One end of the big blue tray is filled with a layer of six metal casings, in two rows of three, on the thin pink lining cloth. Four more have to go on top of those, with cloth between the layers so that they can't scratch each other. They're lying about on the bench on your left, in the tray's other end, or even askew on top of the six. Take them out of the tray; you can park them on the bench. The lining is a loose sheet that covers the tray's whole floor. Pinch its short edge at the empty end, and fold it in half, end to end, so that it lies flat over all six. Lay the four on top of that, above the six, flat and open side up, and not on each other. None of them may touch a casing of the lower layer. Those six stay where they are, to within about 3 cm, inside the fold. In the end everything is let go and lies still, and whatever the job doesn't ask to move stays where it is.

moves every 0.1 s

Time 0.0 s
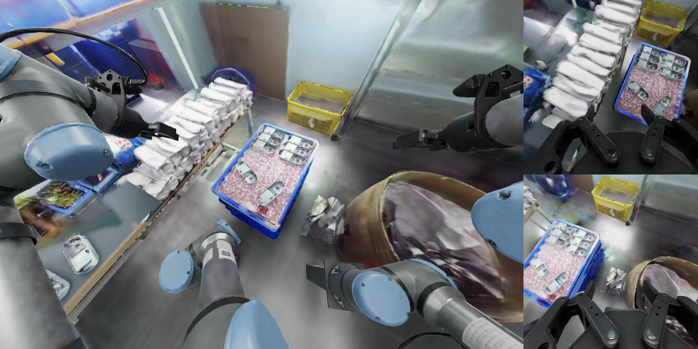C561 R600591320504588546600500491087 L415590337504588547600501491088

L501503502
L506511508498503499500
L514523516496506499500
L524537524493509499500
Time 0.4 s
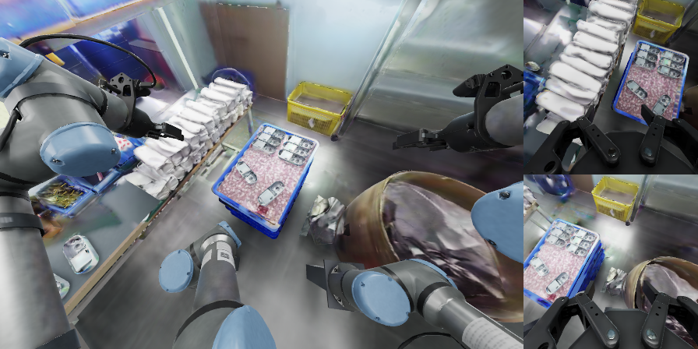C561 R600591320504588546600500491087 L418595340506590544599499487088

L535550529491511499500
L547562531490514499500
L560572529489516500500
L573580522488517502500
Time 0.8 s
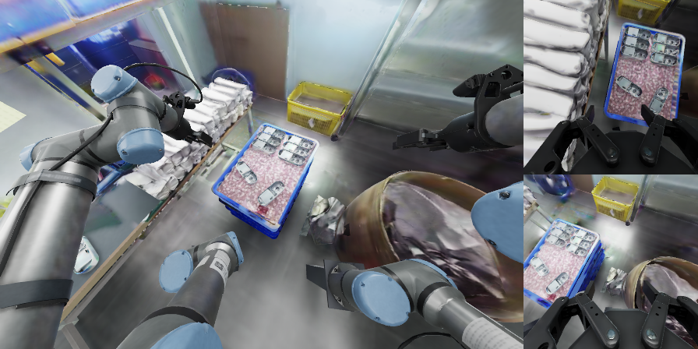C561 R600591320504588546600500491087 L436618352514594530595496469088

L583586512487518504500
L589590498488519505500
L591592485489519506500
L589590471490518507500
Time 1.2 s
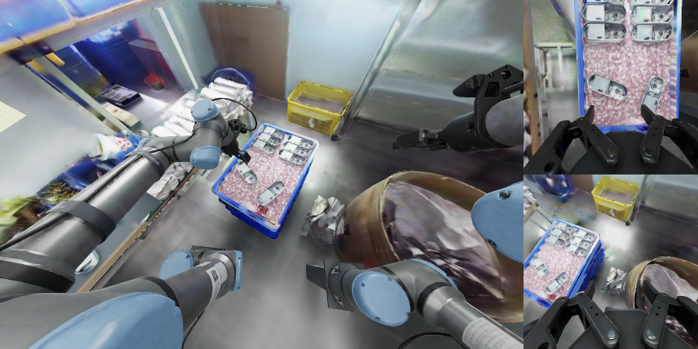C561 R600591320504588546600500491087 L469651351512599512585496448088

L582585461492517508500
L571578454493516508500
L558568452495514508500
L545556455496512507500
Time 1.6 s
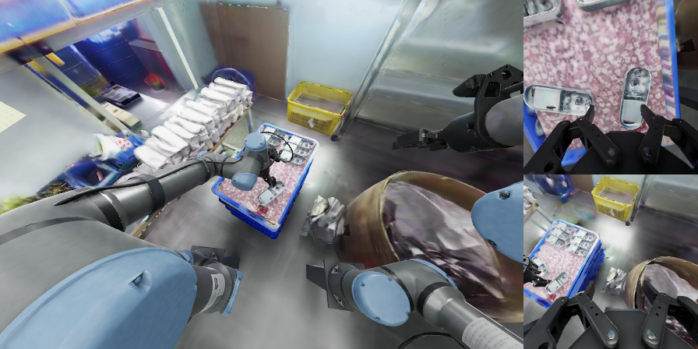C561 R600591320504588546600500491087 L495678335504600502574499432088

L532541463497509505500
L518525477498505503500
L507511490
L501503497
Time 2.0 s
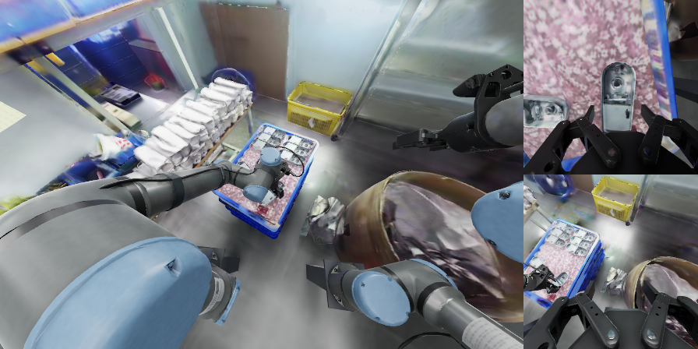C561 R600591320504588546600500491087 L501687327500600500569500428088

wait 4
L500501500
L500502500
L500503500500501500500
L500504500
L500504500
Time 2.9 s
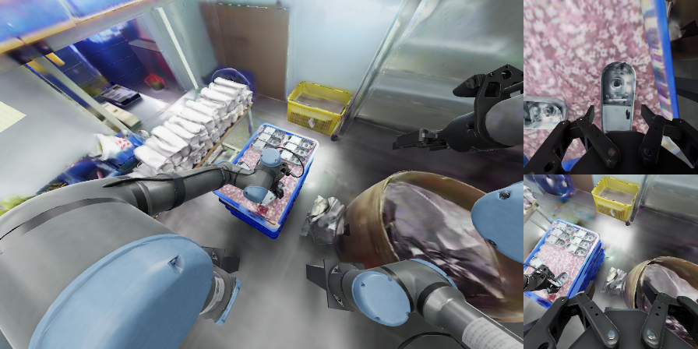C561 R600591320504588546600500491087 L501688327500600500569500428088

L500503500
L500503500
L500503500500501500500
L500503500
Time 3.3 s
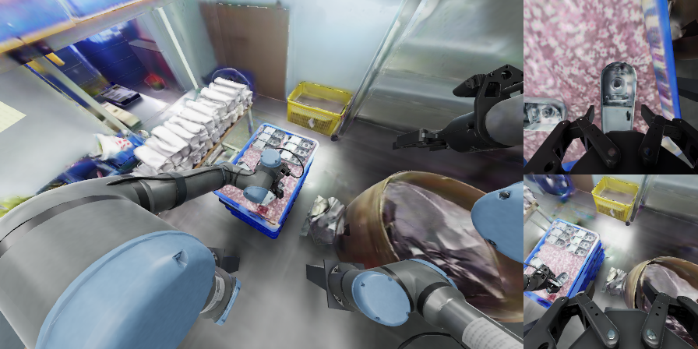C561 R600591320504588546600500491087 L501689327500600500569500427088

L500503499
L500503499
L500503500
L500503500
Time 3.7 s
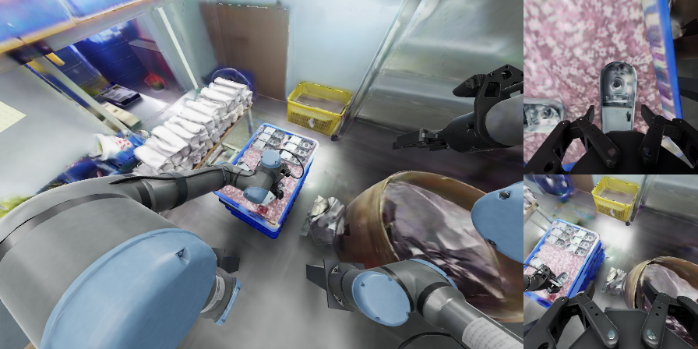C561 R600591320504588546600500491087 L501690327500600500568500427088

L500503500
L500503500
L500503500
L500504500
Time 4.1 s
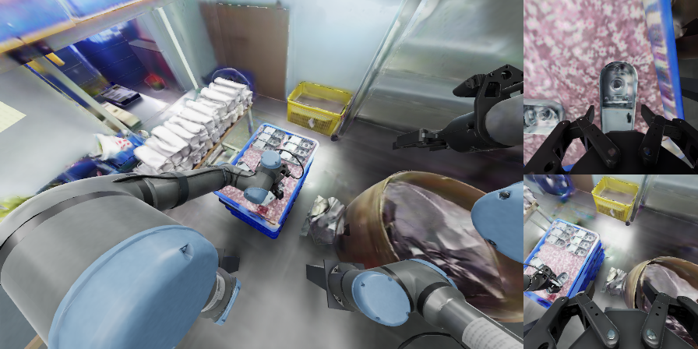C561 R600591320504588546600500491087 L501690327500600500568500427088

L500504500
L500504500
L500503500
L500503500
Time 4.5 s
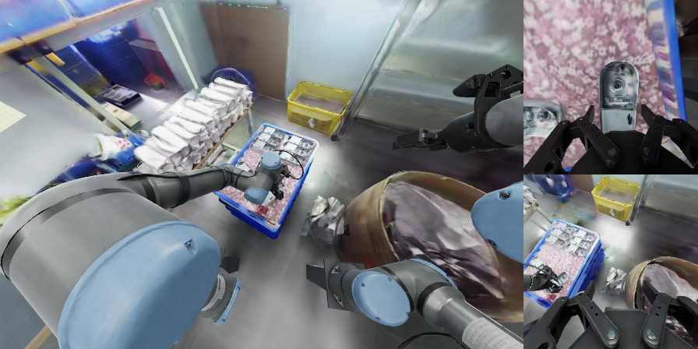C561 R600591320504588546600500491087 L501692327500600500568500427088

L500503500
L500503500
L500503500
L500501500
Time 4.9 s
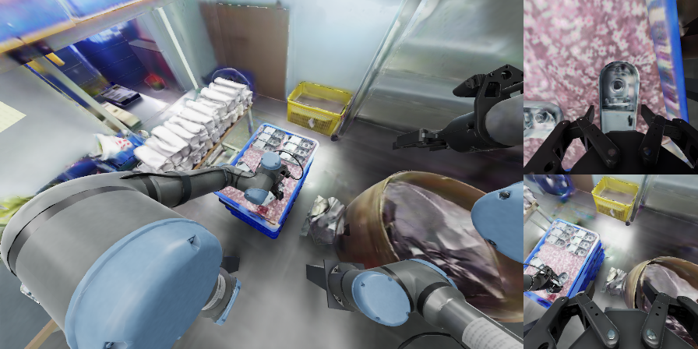C561 R600591320504588546600500491087 L501692327500600500568500427088

hold
L500500500500501500467
L500499500500501500467
L500499500500501500468
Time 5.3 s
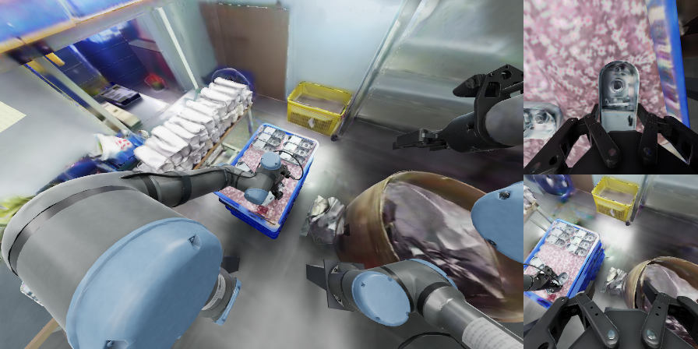C561 R600591320504588546600500491087 L501693327500600500568500426070

L500499500500500500482
L500500500500500500489
L500500500500500500488
L500487500500500500488
L500474500
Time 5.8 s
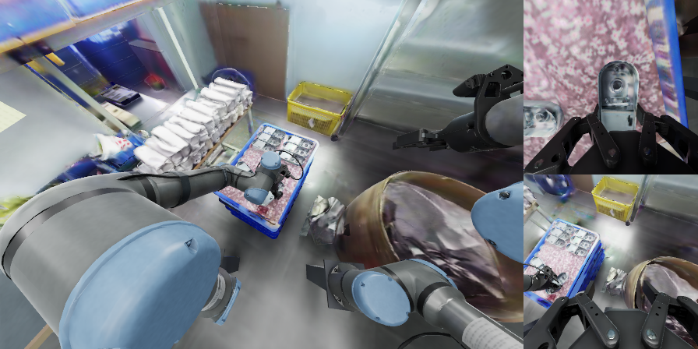C561 R600591320504588546600500491087 L501690327500600500568500426067

L486461498500496500490
L472457496500492500490
L456458493500488500490
L450462491500487500490
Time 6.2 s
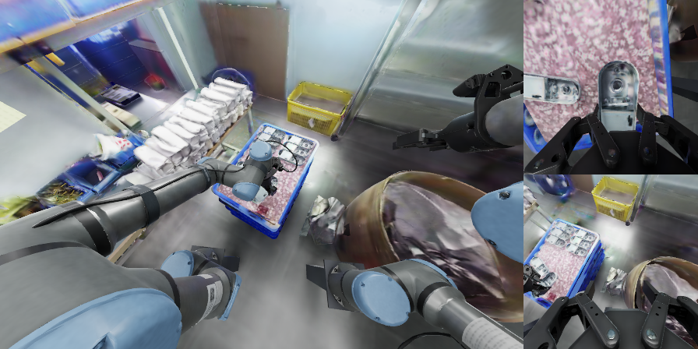C561 R600591320504588546600500491087 L491675325500600500575500434067

L445465490500486500490
L445465490500485500490
L446465490500485500490
L446465490500485500490
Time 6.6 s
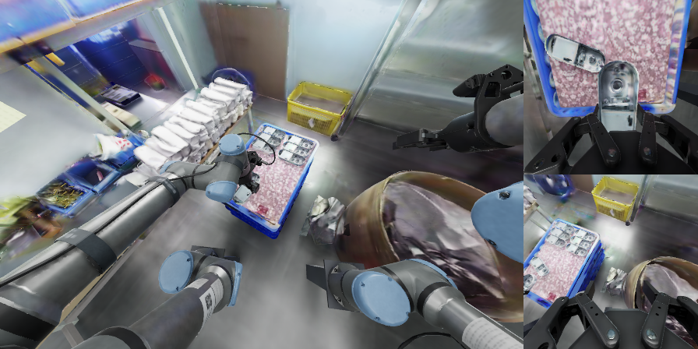C561 R600591320504588546600500491087 L471662321500600500586500449067

L446465490500486500490
L446465490500486500490
L446465490500486500490
L446464491500485500490
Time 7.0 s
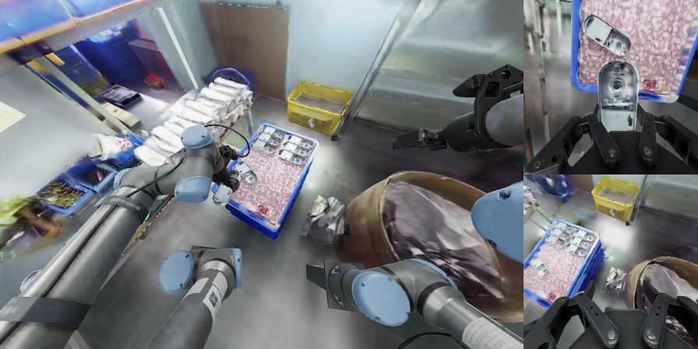C561 R600591320504588546600500491087 L451649317500600500594500466067

L446464491500485500490
L446464491500485500490
L446464491501486500490
L446464491500486500490
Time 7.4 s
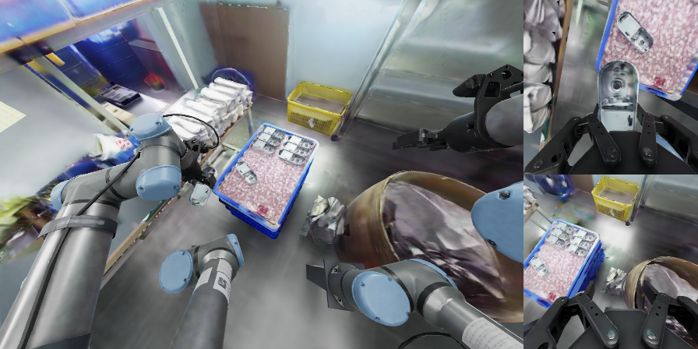C561 R600591320504588546600500491087 L431636313500600500599500484067

L446464491500486500490
L446464491500485500490
L446464489500485501490
L447464488500485500490
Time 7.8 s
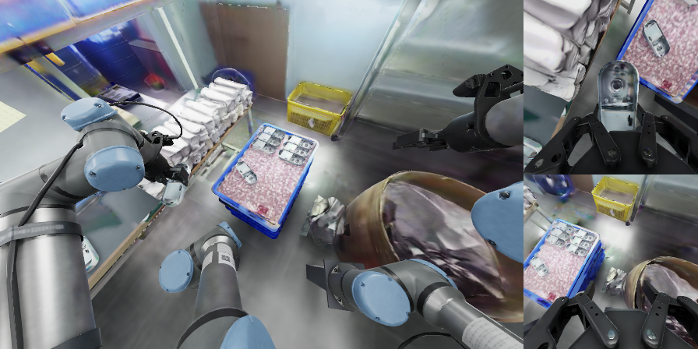C561 R600591320504588546600500491087 L411622309500600500600500503067

L447464485500486500490
L447465484500486500490
L449465481500486500490
L451466479500486500490
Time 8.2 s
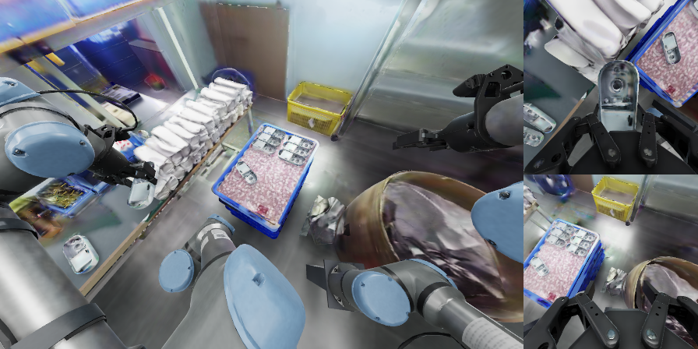C561 R600591320504588546600500491087 L392609302500600500598500521067

L461472481500488500490
L469478485500491500490
L484488492500495500490
L493495497
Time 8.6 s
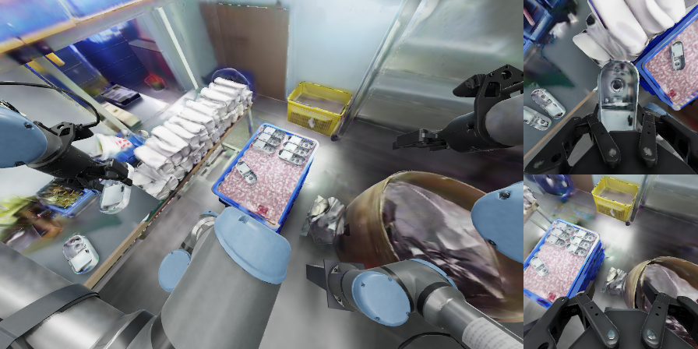C561 R600591320504588546600500491087 L382602297500600500595500531067

hold
hold
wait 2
L493505502500498500490
L475518506500491500490
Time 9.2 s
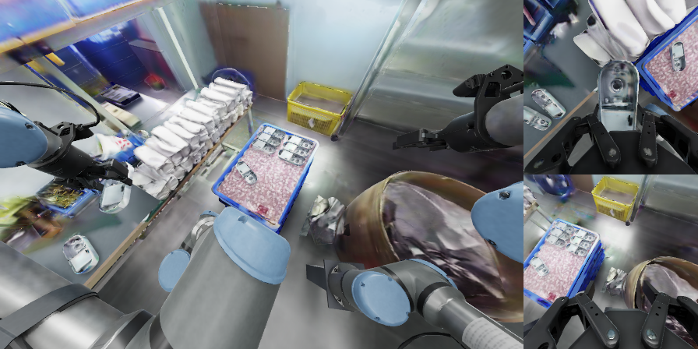C561 R600591320504588546600500491087 L380603298499600500594501533067

L452538509500482500490
L434558510500474499490
L427573506500469499490
L428581500500467499490
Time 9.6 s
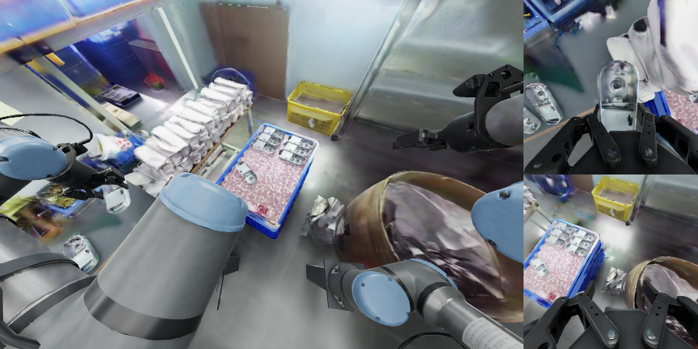C561 R600591320504588546600500491087 L357624301500600500578500562067

L437582493500467500490
L449576489500471500490
L464562488500476500490
L479540491500485500490
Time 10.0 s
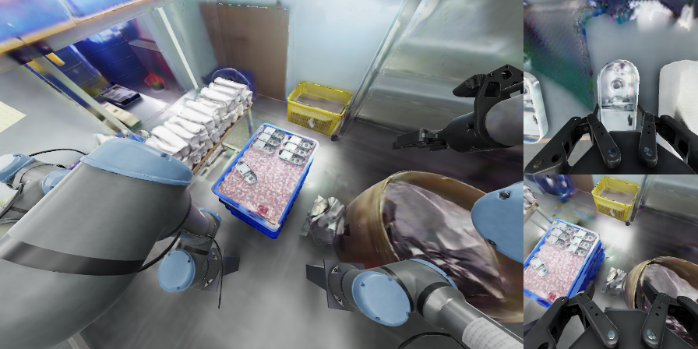C561 R600591320504588546600500491087 L339650297500600500552500585067

L492518495500493500490
L499505498
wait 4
L500501500
L500502500
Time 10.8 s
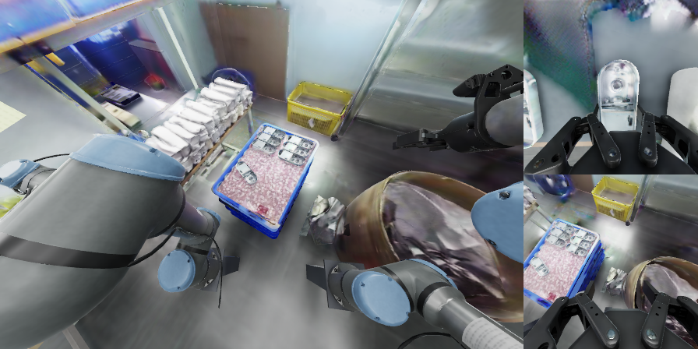C561 R600591320504588546600500491087 L338653296499600500549500587067

hold
L500502500
L500503500
L500503500
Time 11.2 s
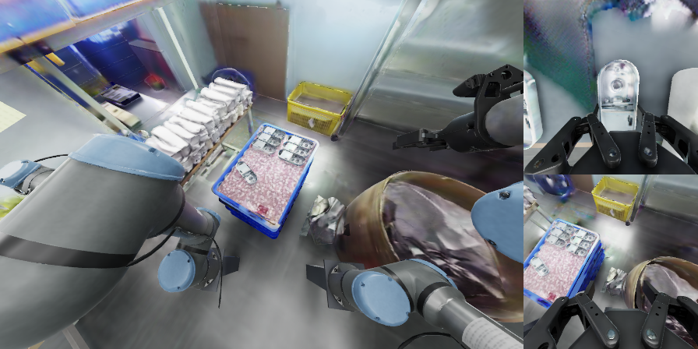C561 R600591320504588546600500491087 L338654296499600500549500587067

L500503500
L500502500
L500502500
L500502500
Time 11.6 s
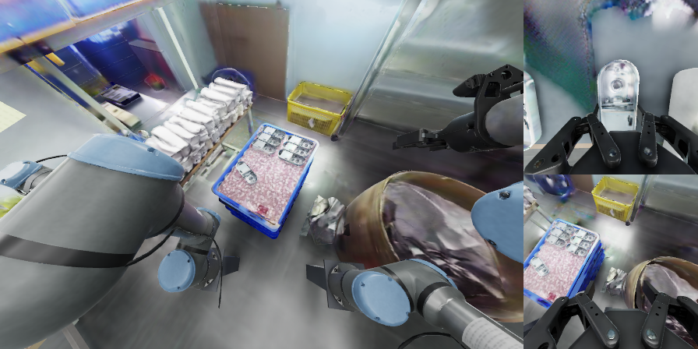C561 R600591320504588546600500491087 L338654296499600500549500587067

L500503500
L500502500
L500502500
L500502500
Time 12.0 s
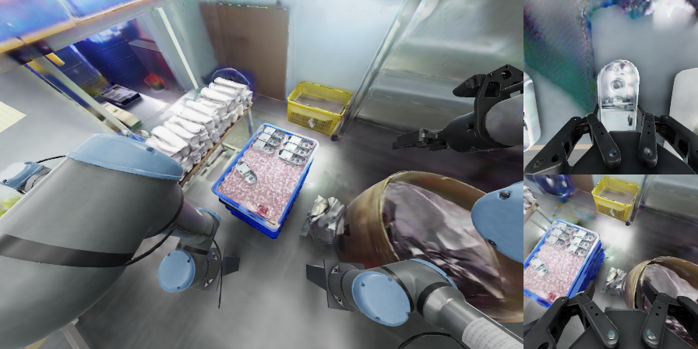C561 R600591320504588546600500491087 L338655296499600500549500587067

L500503500
L500503500
L500502500
L500502500
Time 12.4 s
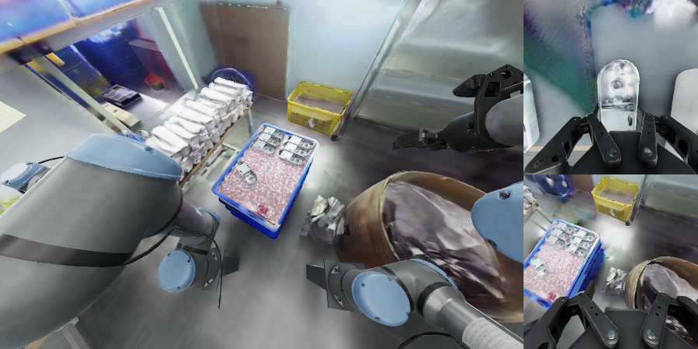C561 R600591320504588546600500491087 L338656296499600500549500587067

L500502500
L500503500
L500500500
hold
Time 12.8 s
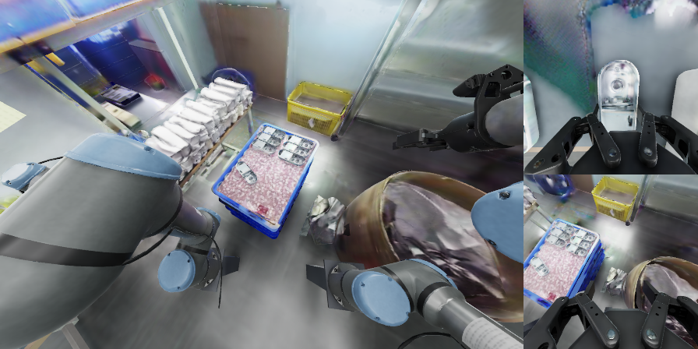C561 R600591320504588546600500491087 L338656296499600500549500587067

L500499500
L499498500
L499498500
hold
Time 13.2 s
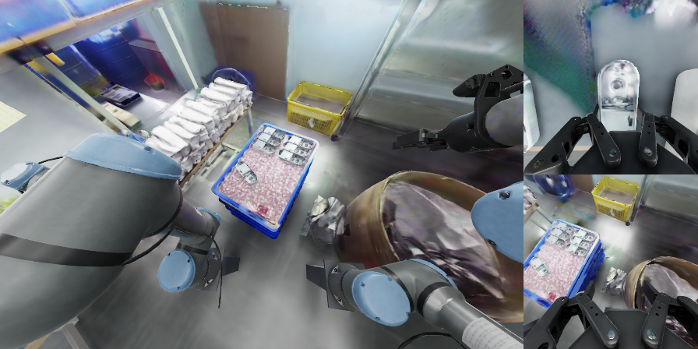C561 R600591320504588546600500491087 L338656296500600500549500587067

hold
hold
L500499500500500500514
L500499500500500500512
L500499500500500500512
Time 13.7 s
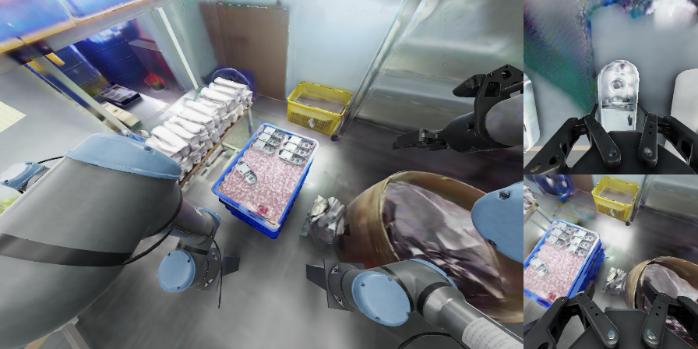C561 R600591320504588546600500491087 L338655296500600500549500587076

L500499500500500501505
L500487500500500500509
L500475500500500500510
L514462500500502500510
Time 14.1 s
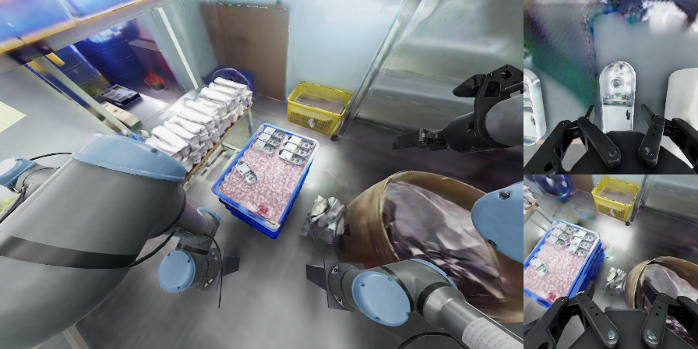C561 R600591320504588546600500491087 L338649296500600500549500587088

L529458500500504500500
L545458500500506500500
L550461500500506500500
L554464502500507500500
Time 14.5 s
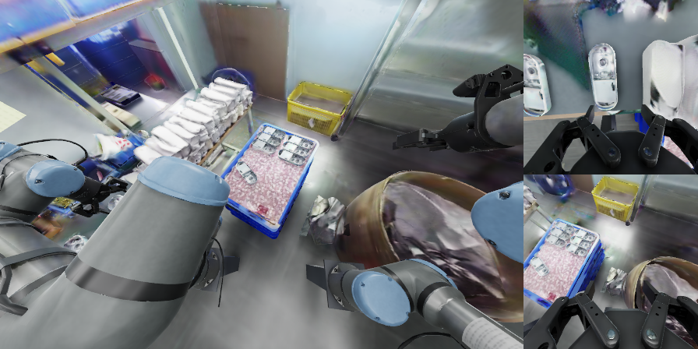C561 R600591320504588546600500491087 L354635296500600500555500583088

L554465505500507500500
L554465509500508500500
L553464512500507500500
L553464514500507500500
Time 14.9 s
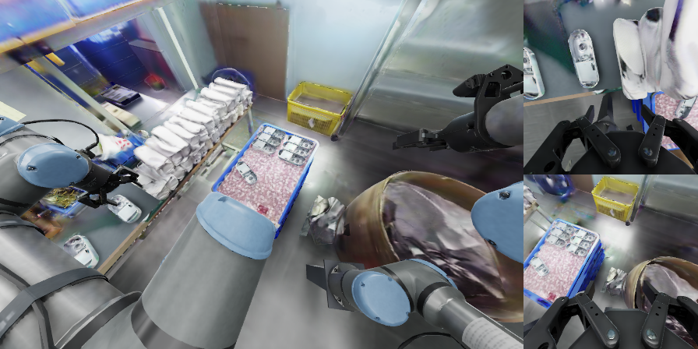C561 R600591320504588546600500491087 L374621300500600500563500578088

L552464514500507500500
L553465514500507500500
L553465514500507500500
L553465514500507500500
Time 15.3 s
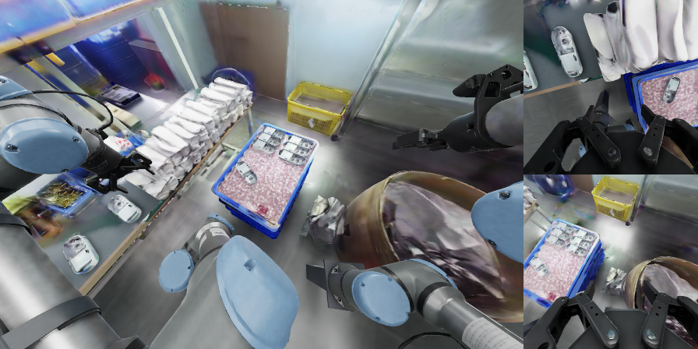C561 R600591320504588546600500491087 L393608305500600500569500572088

L552465514500507500500
L552465514500507500500
L553465514500507500500
L552466514500507500500
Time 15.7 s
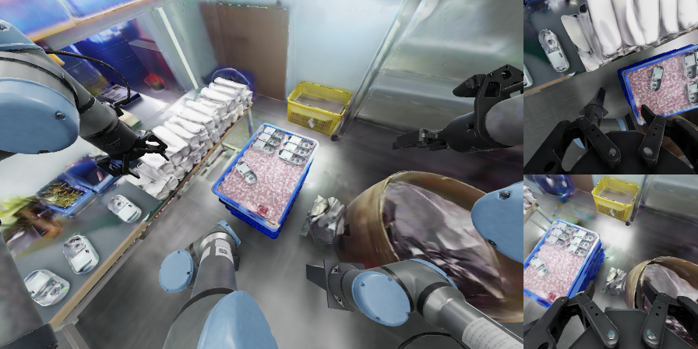C561 R600591320504588546600500491087 L412595311500600501576500565088

L551466514499507500500
L541473512499506500500
L532479509500505500500
L515490504
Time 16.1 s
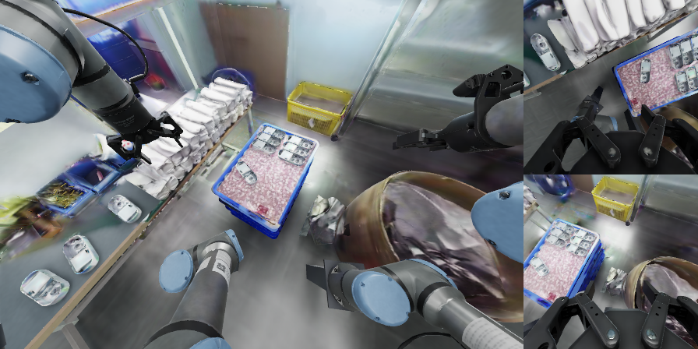C561 R600591320504588546600500491087 L427585315499600501580500560088

L507496501
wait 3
L500503504
L499510513
L498521528
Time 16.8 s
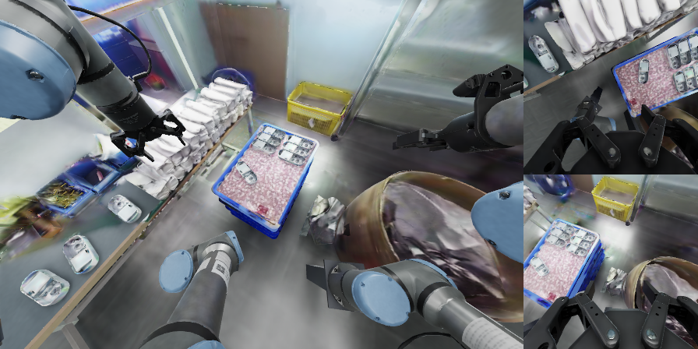C561 R600591320504588546600500491087 L427587318499600501580500559088

L500533541
L503545551
L507556557
L513567560
